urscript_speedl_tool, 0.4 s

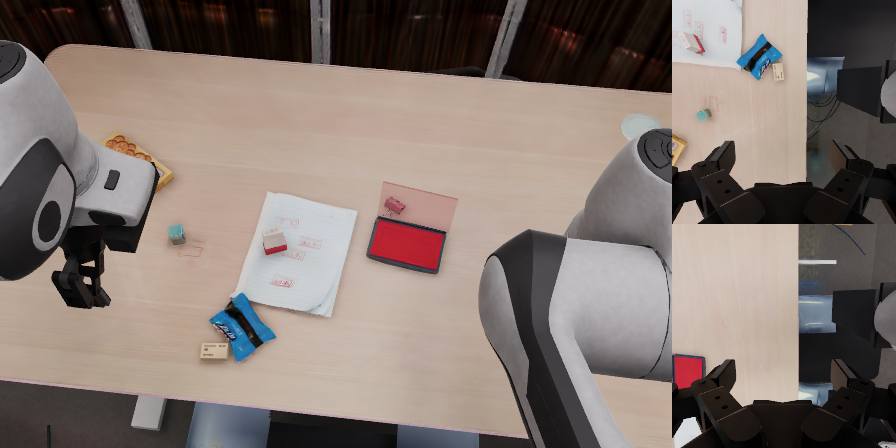R 243 701 245, -2 100 -5, -13 -5 -99, 85. L -262 685 325, 1 100 -3, -13 -2 -99, 85. Camera 995, 0 87 48, 100 0 0

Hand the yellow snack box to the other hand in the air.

speedl(in_tool([0.000, 0.000, 0.000, 0.00, 0.00, 0.00]), a=5) # right
rq_move(0) # right
speedl(in_tool([-0.048, -0.181, -0.038, -0.09, 0.05, 0.23]), a=5) # left
rq_move(0) # left
